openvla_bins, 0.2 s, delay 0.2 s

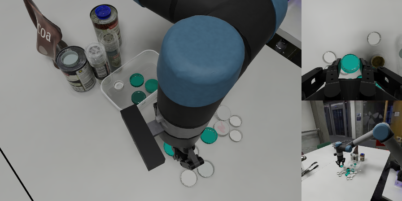R 46 90 462, 0 46 89, -46 -79 41, 36. Camera 547, -1 -46 -89

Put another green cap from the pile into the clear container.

128 128 128 128 128 128 1
